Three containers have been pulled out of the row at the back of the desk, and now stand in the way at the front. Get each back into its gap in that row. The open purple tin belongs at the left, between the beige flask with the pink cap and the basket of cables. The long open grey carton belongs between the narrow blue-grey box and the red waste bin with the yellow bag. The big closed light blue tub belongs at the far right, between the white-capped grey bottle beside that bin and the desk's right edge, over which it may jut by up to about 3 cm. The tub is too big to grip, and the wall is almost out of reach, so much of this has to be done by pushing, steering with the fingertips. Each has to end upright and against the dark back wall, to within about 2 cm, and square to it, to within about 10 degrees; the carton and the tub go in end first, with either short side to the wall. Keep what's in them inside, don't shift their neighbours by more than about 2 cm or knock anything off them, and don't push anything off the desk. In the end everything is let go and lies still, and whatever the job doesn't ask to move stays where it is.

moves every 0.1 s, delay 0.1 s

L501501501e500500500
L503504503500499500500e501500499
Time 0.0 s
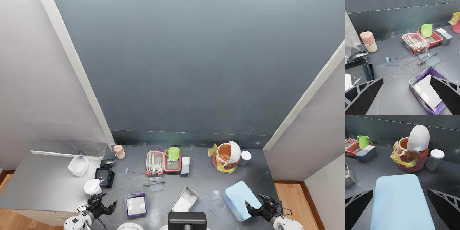C549 R616776328472558577594499535089e611709209 L413779335534560573591499458090e442759230

L506508507499498500500e503499497
L511513509499497499500e505499496
L514516511499496499500e507498494
L518520512498495499500e508498493
L521522512498495499500e508497492
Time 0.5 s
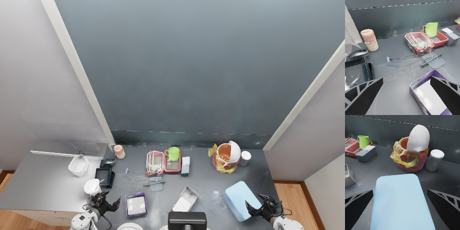C549 R616776328472558577594499535089e611709209 L416784340529560574593499464090e444758229

L525523511498494499500e510497491
L527525509497493499500e511496490
L531525507496493499500e511496490
L533525504496493499500e511495490
L534523501496493499500e512495490
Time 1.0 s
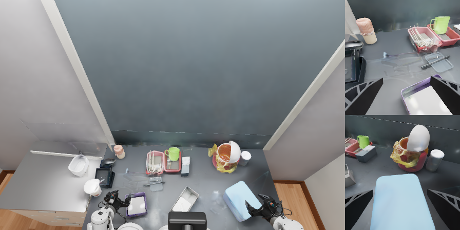C549 R616776328472558577594499535089e611709209 L428796346519564575597498477090e448756225

L535522498495493499500e513494490
L535519496495493500500e513494490
L535517493495493500500e513493489
L534514490495493500500e513492489
L532511488495493499500e512492490
